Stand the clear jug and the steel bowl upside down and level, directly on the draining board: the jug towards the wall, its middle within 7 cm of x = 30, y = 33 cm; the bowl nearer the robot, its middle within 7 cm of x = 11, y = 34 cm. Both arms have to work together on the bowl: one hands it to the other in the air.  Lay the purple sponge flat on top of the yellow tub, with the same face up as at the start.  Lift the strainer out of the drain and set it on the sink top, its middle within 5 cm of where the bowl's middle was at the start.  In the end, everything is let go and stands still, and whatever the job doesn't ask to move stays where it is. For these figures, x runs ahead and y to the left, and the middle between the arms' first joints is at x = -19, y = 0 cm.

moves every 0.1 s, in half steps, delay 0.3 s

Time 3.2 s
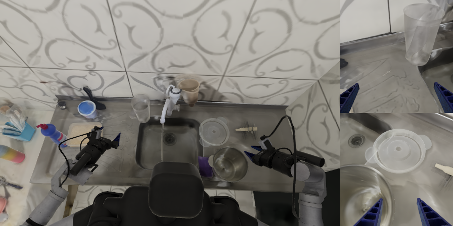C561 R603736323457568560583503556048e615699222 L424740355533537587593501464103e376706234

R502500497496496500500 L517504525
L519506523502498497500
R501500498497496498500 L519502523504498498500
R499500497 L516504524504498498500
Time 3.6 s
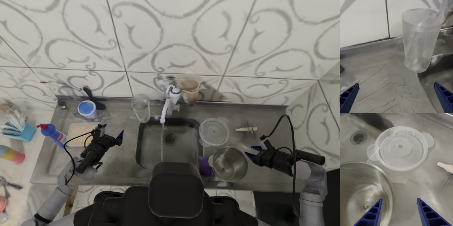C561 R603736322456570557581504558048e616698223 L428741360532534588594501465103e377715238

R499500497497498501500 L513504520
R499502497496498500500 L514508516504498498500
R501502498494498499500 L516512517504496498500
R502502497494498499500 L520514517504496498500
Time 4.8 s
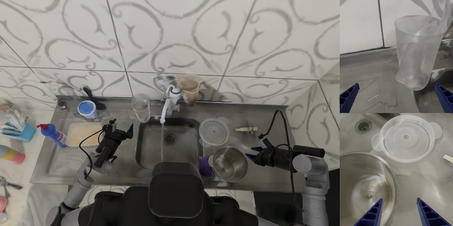C561 R604737320455576548578507562048e618694227 L438746371528526592596500471103e388738249

R503502495494498499500 L519522507501496498500
R503500499497498498500 L518522509503494499500
R504502498495500497500 L521524508503496499500
R504502498494500499500 L520524505503496499500
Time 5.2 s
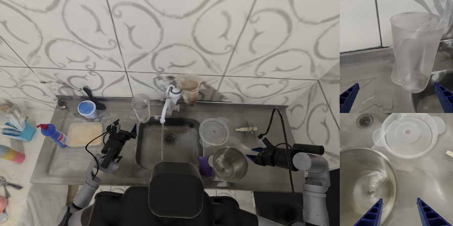C561 R604738319456578544577509563048e618692229 L442750373526523594596500473103e395745249

R504502498494498499500 L518524504503496499500
R502502497 L520526503502496497500
R502502497497498498500 L517526503503494499500
R502502497494498499500 L517526503
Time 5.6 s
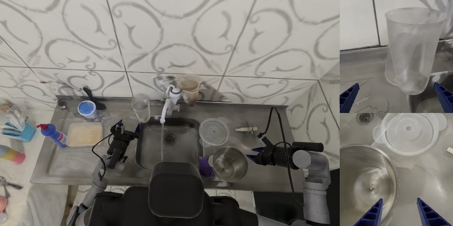C561 R605738319457580540577510563048e619691231 L446754374523521595597501477103e403752249

R504502498494500499500 L518528502501496498500
R502502497494500499500 L517526503503496499500
R502502497 L516524501501496498500
R502502497497498498500 L513522501
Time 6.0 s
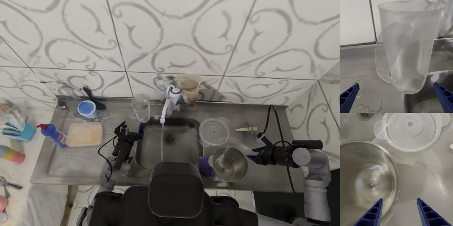C561 R605738318457582537576511564048e619689233 L449759375520518596598501480103e412756247

R502504497497498498500 L513520501501496498500
R501504498496500500500 L511520502
R504502498496500500500 L512518500500496500500
L509516501
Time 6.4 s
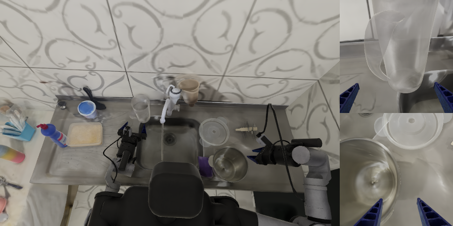C561 R606738318458584535576512564048e619688234 L452763375517517597598500483103e419759245

R501502498497500498500 L511516502501498498500e504502500
L506514501e497500501
R501502498 L509512501502500501500
R502502497497498501500 L509508501
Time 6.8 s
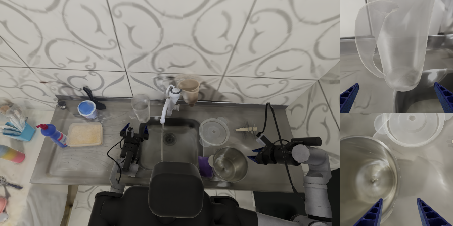C561 R606739317458585533576513564048e619687235 L454765376515516598599500485103e425761244

L507512500
R500500500497500498500 L504510500500498500500
R500500500 L504510500
L504510500e490498505
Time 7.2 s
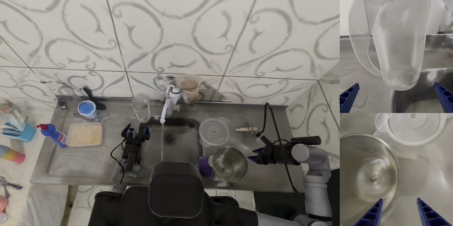C561 R606739317458585531576514564048e619686235 L456767376514514598599500486103e426761244

L504508500e484498507
L506508501501498503500
R501502498 L504508500
R501502498497500501500 L504508500e493498503
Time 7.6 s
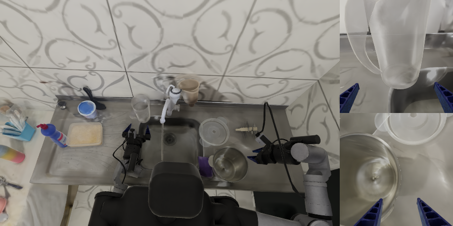C561 R606739317459586530576514564048e619686236 L456769376513514598599499487103e427761244

L503508499e487498506
R501500498498500499500 L506508501
L506508501
L506506501501498498500
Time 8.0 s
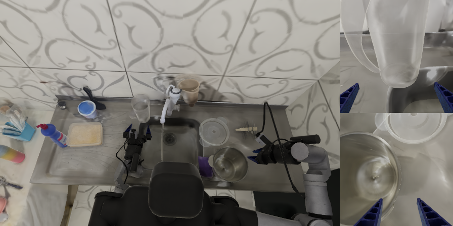C561 R606739317459586529576514564048e619685236 L457770376512514598599500488103e427761245

R500500500498498499500 L504504500
L500504500e487498506
L497502501e481496507
L503502499
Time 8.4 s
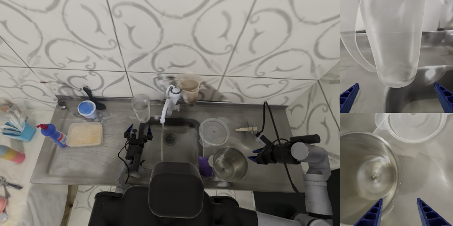C561 R606739317459587529575514564048e619685237 L458771376512513598599500488103e428761245

hold
hold
hold
hold
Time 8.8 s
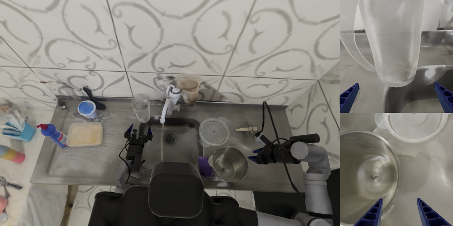C561 R606739317459587528575515564048e619685237 L459771376511513598599500488103e427761245

hold
hold
hold
R496510502 L500502512
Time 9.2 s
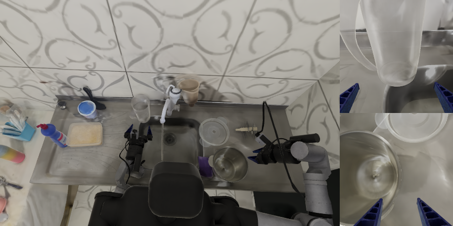C561 R606739317459587528575515564048e619685237 L458771376511513598599500489103e426761245

R490522505 L502506523
R486526508 L502506527
R487528506 L502506527
R487528506 L503506530e492500532
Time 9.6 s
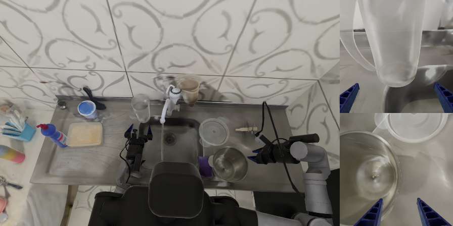C561 R606741317459587528575515564048e619685237 L459772378511513598599500489103e426761247

R487528506 L503508530e491498534
R490524505 L503508525
R488526504 L504508524
R487526506 L505506526
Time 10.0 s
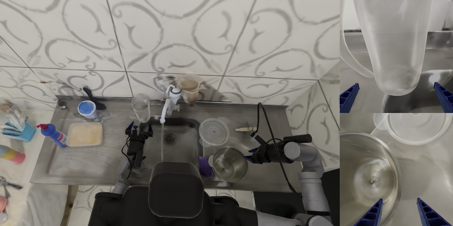C561 R603746319459587529575514564048e619685238 L459773383511513599599499489103e426762253

R488528504 L504506528
R487528506 L504506528e494496532
R487528506 L502506527e492494532
R485526505 L504506528
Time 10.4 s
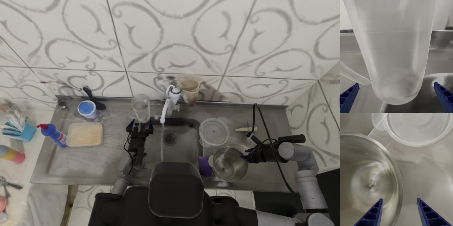C561 R601751321459587529575514564048e619684239 L460775389511514598599500489103e427761258

R487522506 L506506525
R487520506 L502504523
R490520505 L502502523
R492512502500500500460 L500500514500500500460
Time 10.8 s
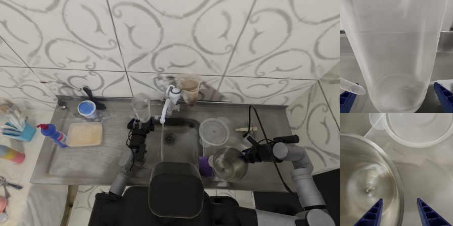C561 R599756322459587528575514564048e619683240 L460776394511514598599500489103e427761264

R496504500500500500460 L501498506500500500460e493498507
R498500499500500500466 L500496500501500498460
R500500500500500500486 L500496500502500501460
L502496501502500501460
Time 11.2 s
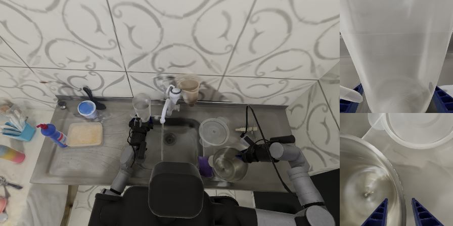C561 R597759323459587528575515564024e619682242 L461777397511514598599500489088e428760267

L502498501501500498460
hold
R500472500 L493456496
R500442500 L486416492
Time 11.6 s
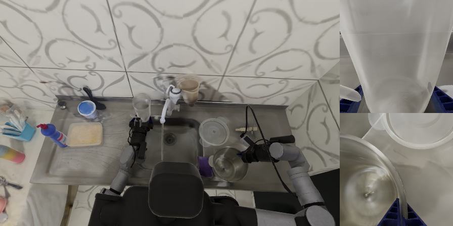C561 R597759323459587528575515564004e619682242 L461777397511514598599500489087e426760267

R500426504 L488388493
R499424506 L493388493
R499454506 L496432495
R499484506 L503472499
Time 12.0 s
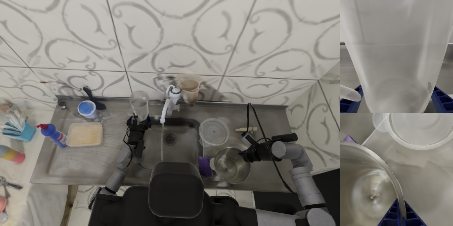C561 R597752322459587527575515564004e619682241 L458768396510515598599499490087e420758269

R501498503
hold
hold
hold
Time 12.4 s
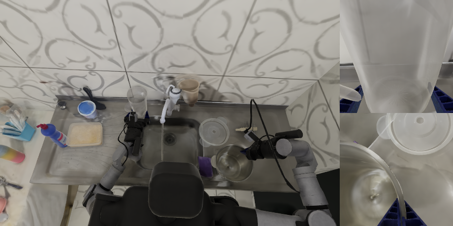C561 R597745323459587528575515564004e619682241 L457756396511513599599499489087e414755272

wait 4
R493498500498504503497 L495494497500498486490
R486496500499506506497 L487486494498498468490
R483498501499508506497 L483480494499496460490
R480498502499508506497 L481480493498494461490
R480496502497508508497 L484482492498496461490
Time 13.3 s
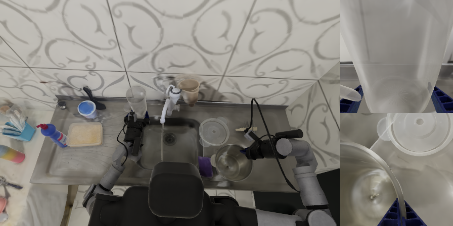C561 R596744323458586528576516563004e619682241 L457756395512513598599492489087e414755271

R481496500499508509497 L483480494501496461490
R481498500500508507497 L483480494499494460490e518512478
R480498502497506508497 L484480492498496461490
R478498501497504508497 L481478493501496461490
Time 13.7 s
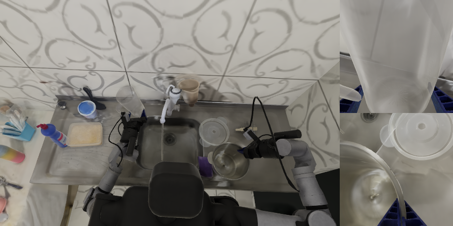C561 R593743324456585530579521558004e619682241 L453753394512511599593465492087e415756267

R477500502500506507497 L481480493498494461490
R473500502503504507497 L483482494498494461490
R470498503503500507497 L483480494500496462490
R481500500 L487490494500498477490
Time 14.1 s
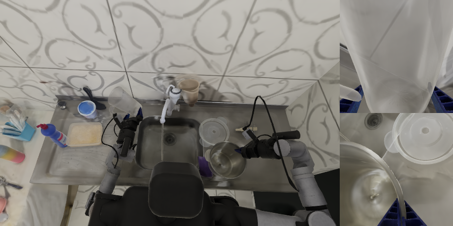C561 R589743325453582531580525554004e619683240 L450749393512509599580440496087e417758264

R481500500501500506497 L487488494500498477490
R473500502503502507497 L487486494498498468490
R478500501503500507497 L487488494500498477490
R478502501503498507497 L489488495500498477490
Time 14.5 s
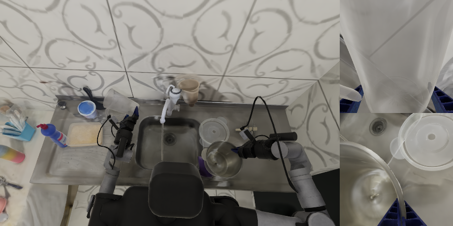C561 R584742325450580533580527554004e619684240 L448747392512507599564424498087e418759262

R475500503503500507497 L487486494497498467490
R478500501 L487488494499498476490
R477500500501500506497 L487488494500498477490
R473500502505500508497 L485488493499498467490
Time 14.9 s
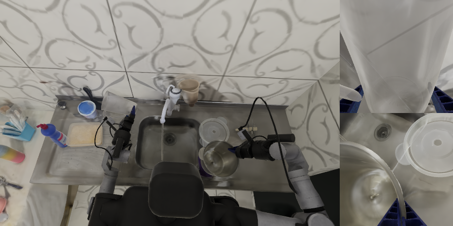C561 R580742326447577535578529555004e619685239 L446745391512507599548412500087e419759260

R478500501503500507497 L487488494500498477490
R478502501501500506497 L487488494499498476490
R473500502503500507497 L487486494498498468490
R477500500 L486490496499498478490
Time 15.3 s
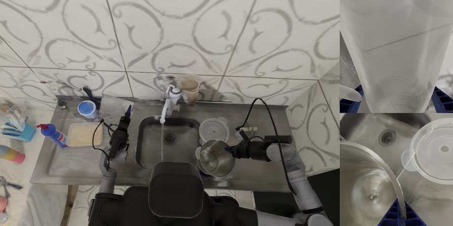C561 R575742326444574537577531555004e619686238 L443743390512505599531405501087e419760259

R478500501501500506497 L487490494499498476490
R473500502503500507497 L485486493499498467490
R478500501 L489488495500498477490e492498495
R478502501504498505497 L487488494500498477490e490498494
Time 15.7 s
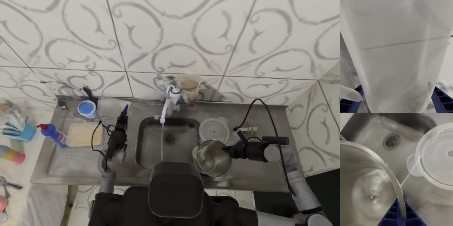C561 R571742327441571538576533556004e619686238 L441741389512505599513401503087e420760258

R472500504505498508497 L488486493497498470490
R477500500501498506497 L487490494498498477490
R478500501502498504497 L489490495500498477490
R472500504504498505497 L485490493499498467490
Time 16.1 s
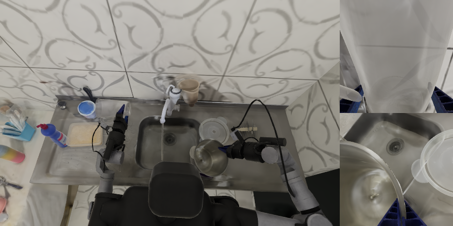C561 R566742328438568540575534557004e619687238 L439739388512503599493400504087e420760256

R478500501504498505497 L487492494499498476490e493498493
R478500501503498507497 L486492496500500477490e487496494
R472500504503498507497 L489490495502500471490
R477500500 L486498496499498478490
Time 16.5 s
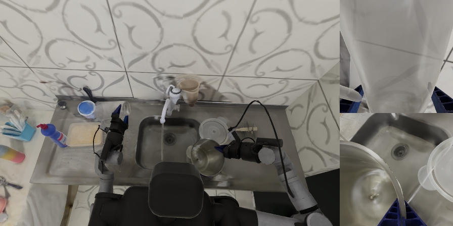C561 R562742329436565541573535559004e620687238 L437738387512502599473404505087e421760255

R477500500502498504497 L486498496499500476490e493498493
R473500502503498507497 L483494497499500467490e491498492
R478500501503498507497 L485498498499498478490
R478500501502498504497 L486498496499500478490
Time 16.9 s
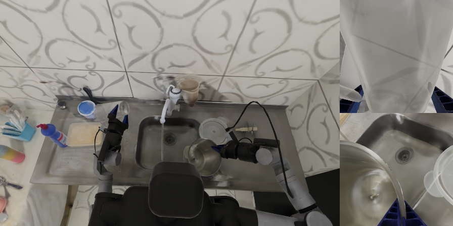C561 R558742329433562541571536560004e620688239 L435736386512500599457410506087e421760254

R472500504503498507497 L484496495499500467490
R477500500501498506497 L484498495499498476490
R479502499501498506497 L486498496499500476490
R471500501503496507497 L484496495498500468490e493498493
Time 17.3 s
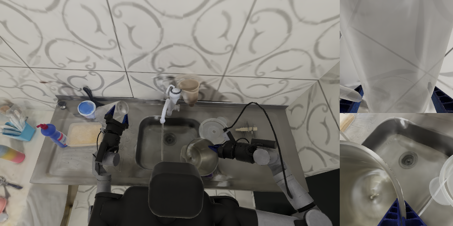C561 R553742330431558542569537562004e620688240 L432735386513498599440420506087e420760253

R477500500501498506497 L486498496499498478490
R477502500501498506497 L488500497501500479490
R473502502502498508497 L488500497501502468490
R477502500501496506497 L488504497499500476490
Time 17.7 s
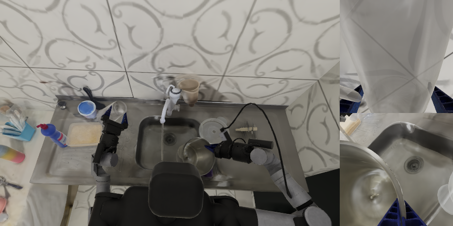C561 R549742331428555542567539564004e620688242 L430735385512497599426433507087e420760252

R479502499500498504497 L489504498499500478490
R477500502501498506497 L492504497500500474490
R477500500501498506497 L492508497499500476490
R478500498501498506497 L491508499500502477490e486496492
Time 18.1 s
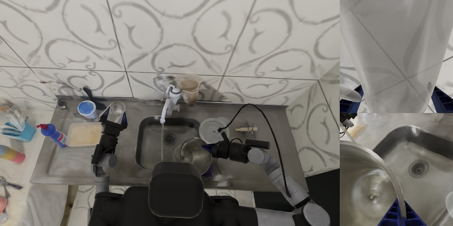C561 R545743331425552542564541565004e620688244 L428735385512495599415447508087e419760251

R478500498 L491508499502502478490e481494493
R478500501500498504497 L494512499500502481490
R482500498 L497512498500500481490
R486500500501498503497 L496508500499500483490
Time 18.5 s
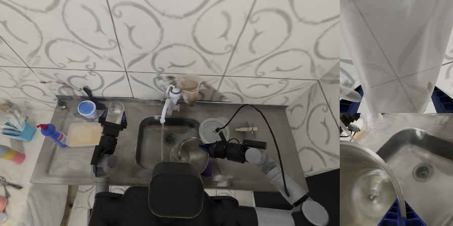C561 R541743332423549541562542566004e620689246 L427735385512492599408463508087e419760250

R486500500501498503497 L498508499499502483490
R486500500501498503497 L497506498500502486490e483494497
R488500500501498503497 L497508498500500488490
R488500500 L498508499499500490490
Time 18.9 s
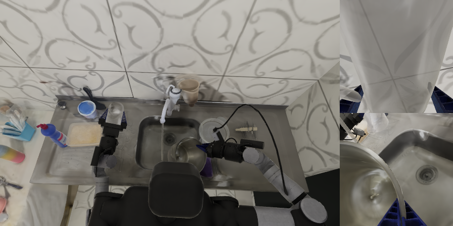C561 R538743332422547541561543567004e620689248 L426737384512490599404475509087e418759250

R489502498501500503497 L498506499500502488490
R491500499 L497504501501500491490
R490500496500498504497 L497506501500500493490
R491500499 L498504499499500490490
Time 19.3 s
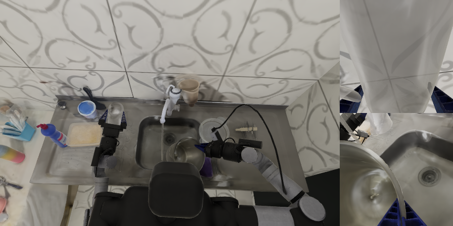C561 R536743332421546540559543568004e620691249 L426738384512489599402483510087e416758249

R493500500 L498504499499502490490
R492500502 L498506499499502490490
R490500501 L497506498500500493490
R489500498 L498506499501500491490
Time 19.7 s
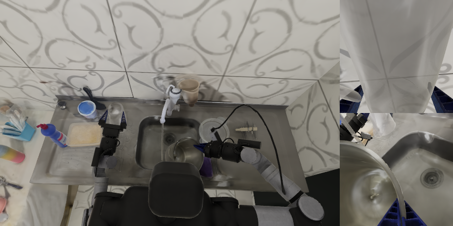C561 R534743332420545540558544568004e620692249 L425738384512488599401489510087e414758249

R489500498501498503497 L497504501501500491490
R489500498 L498506499498500492490
R491500499 L497504498499500490490
R493500500 L497500498501500491490e487494499
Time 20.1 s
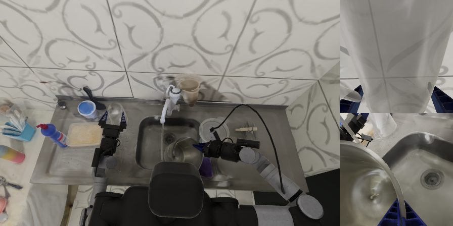C561 R533743333420544540558544568004e620692250 L425739384511487599401495511087e413757249

R494500499
R495498497
R495498497
R497500498
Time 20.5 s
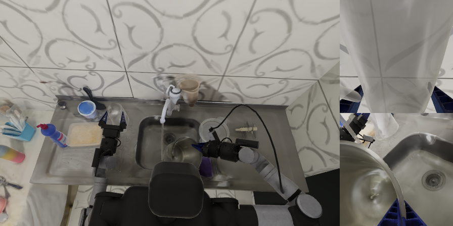C561 R532743333419544540558544569004e620693251 L425740384511487599401500511087e412757249

hold
hold
hold
hold
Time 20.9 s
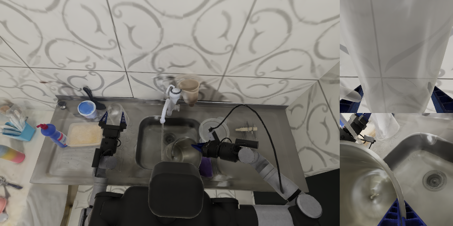C561 R532743333419543539557545569004e620694251 L425740384511487599401500511087e412757249

L500504500
L500506500
L500508500
L500508500
L502506501
L502506501
L500504500
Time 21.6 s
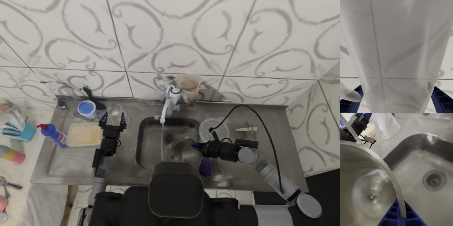C561 R532743333419543539557545569004e620694251 L424741384511487599401500511087e410756249

L500506500
L502508501
L502506501
L502504501
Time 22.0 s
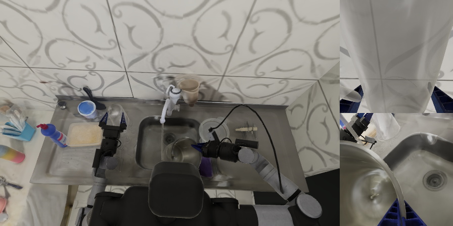C561 R532743333419543539557545569004e620694251 L424742384511487599401500511087e409755249

L502506501
L502508501
L502510501
L503510499
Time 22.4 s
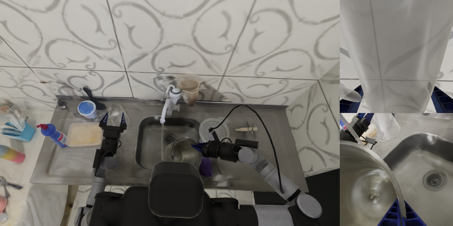C561 R532743333419543539557545569004e620694251 L424743384511487599401500511087e408755249

L500500500500500500490
hold
hold
hold
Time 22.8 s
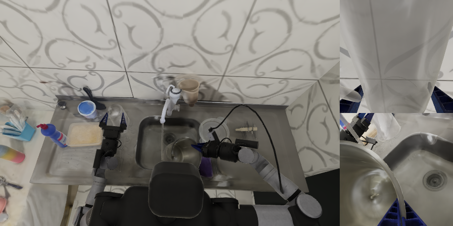C561 R532743333419543539557545569004e620694251 L424743384511486598401500511087e407754249

R488500500499498502497 L500502500500500500517
R476502501 L500502500500500500517
R482500503 L500502500500500500515
R478498501501496503497
R474500500
